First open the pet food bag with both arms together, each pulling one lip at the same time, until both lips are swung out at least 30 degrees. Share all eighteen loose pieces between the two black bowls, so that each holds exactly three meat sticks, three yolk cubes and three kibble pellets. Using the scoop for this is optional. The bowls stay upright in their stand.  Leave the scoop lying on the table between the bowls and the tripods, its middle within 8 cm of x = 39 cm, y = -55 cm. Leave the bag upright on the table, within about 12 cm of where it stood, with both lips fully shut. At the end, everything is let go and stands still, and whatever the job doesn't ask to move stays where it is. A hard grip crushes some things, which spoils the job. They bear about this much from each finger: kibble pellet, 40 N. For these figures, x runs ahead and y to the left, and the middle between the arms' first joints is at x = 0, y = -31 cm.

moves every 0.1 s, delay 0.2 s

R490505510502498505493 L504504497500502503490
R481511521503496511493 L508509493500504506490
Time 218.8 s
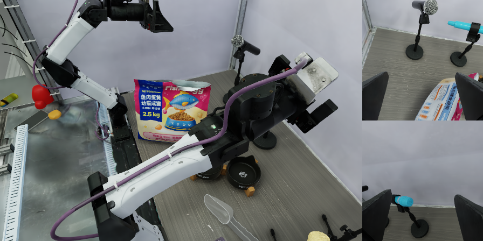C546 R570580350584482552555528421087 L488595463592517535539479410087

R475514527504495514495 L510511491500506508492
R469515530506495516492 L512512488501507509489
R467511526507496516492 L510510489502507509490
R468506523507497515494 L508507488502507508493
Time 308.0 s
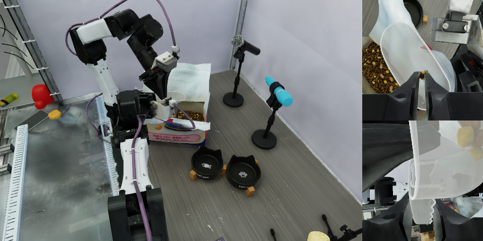C546 R463631407514518597512597480026 L486627397552571453433499426006

L502477495497500498500
L502477495497500498500
L500484497
L497499499
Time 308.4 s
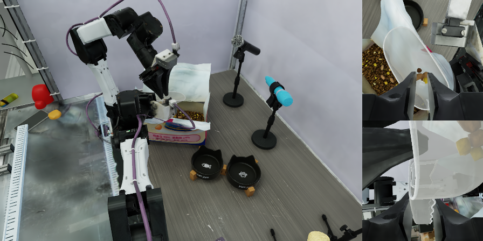C546 R463631407514518597512597480026 L487623397554569452434499425014

L497503499
L498502498
L499501498
L499501498
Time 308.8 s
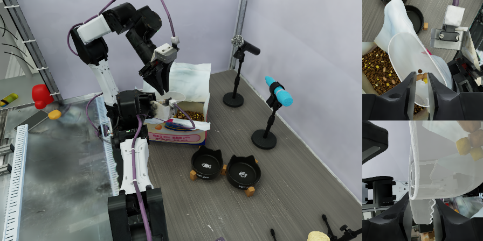C546 R463631407514518597512597480026 L487621397554568451434499425014

hold
hold
hold
hold
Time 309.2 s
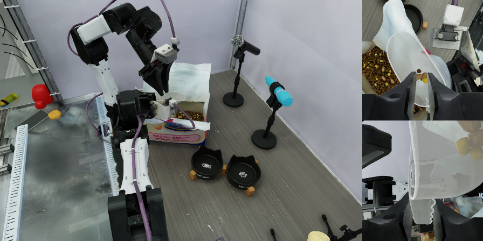C546 R463631407514518597512597480026 L487621396554569451434499425014

L502495514500495500500
L505491529500491501500
L506489536500489502500
L505492544500489502500
L500500544501492504500
L498506546501494505500
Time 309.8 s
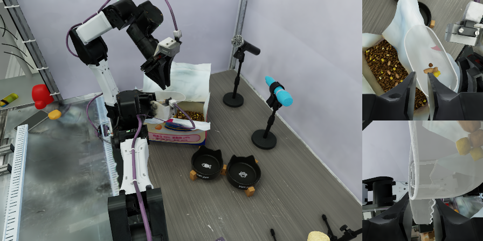C546 R463631407514518597512597480026 L489619403558569456441498419014

L494503533501498502500
L491509528501499502500
L489518526501498503500
L491526528501496504500
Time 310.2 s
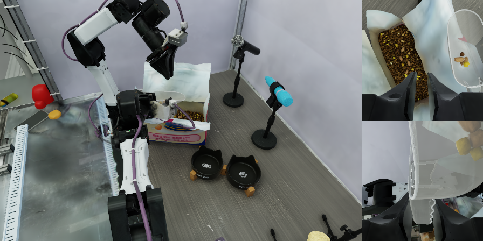C546 R463631407514518597512597480026 L491620417560572464452496412014

L493534527502491507500
L495537520503489508500
L499527512502491505500
L501530511503488504500
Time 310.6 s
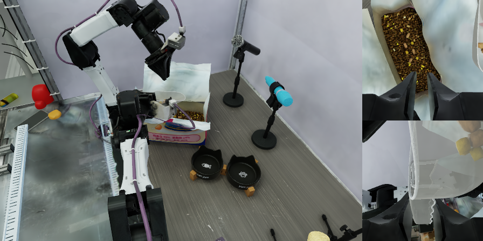C546 R463631407514518597512597480026 L487628425557577470460494409014

L501533511503485504500
L499536511503484504500
L499539510503484505500
L501539508503483504500
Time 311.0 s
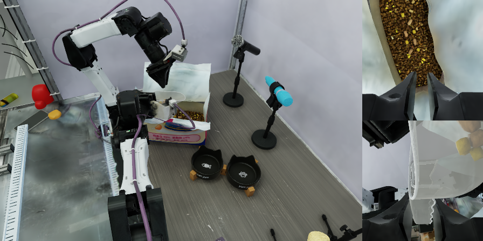C546 R463631407514518597512597480026 L485639428552583478470493405014

L501541507503483504500
L501543507503483504500
L501542508503482504500
L501540508503483503500
